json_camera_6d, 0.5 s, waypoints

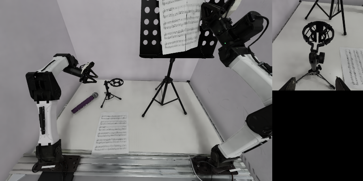R 293 -359 458, -45 -88 15, -84 35 -42, 8. L -288 -83 767, 84 33 42, 12 65 -75, 61. Camera 676, 2 -75 -66
{"right": {"position": [0.293, -0.359, 0.458], "rotation": [-0.317, 0.314, 0.895, -0.836, 0.352, -0.420], "gripper": 0.008}, "left": {"position": [-0.288, -0.083, 0.767], "rotation": [0.522, -0.687, -0.506, 0.121, 0.647, -0.753], "gripper": 0.061}}

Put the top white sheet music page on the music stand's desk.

{"right": {"position": [0.335, -0.355, 0.457], "rotation": [-0.305, 0.322, 0.896, -0.840, 0.353, -0.413], "gripper": 0.000}, "left": {"position": [-0.288, -0.083, 0.767], "rotation": [0.522, -0.685, -0.508, 0.121, 0.649, -0.751], "gripper": 0.062}}
